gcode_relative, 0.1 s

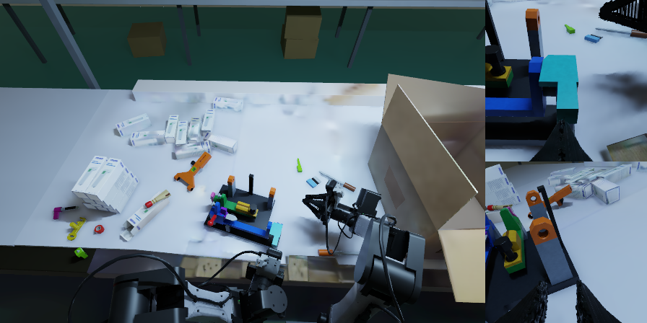R 383 -206 127, 50 85 -18, 81 -53 -25, 22. L 205 -78 111, 92 -29 -27, -30 -96 0, 0. Camera -53 -8 872, 62 3 -78, 4 -100 -1

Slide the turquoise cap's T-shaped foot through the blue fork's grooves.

T1 G91 G1 X0.0 Y0.0 Z0.0 A0.0 B0.0 C0.0 S21.4
T2 G91 G1 X0.7 Y-0.6 Z0.1
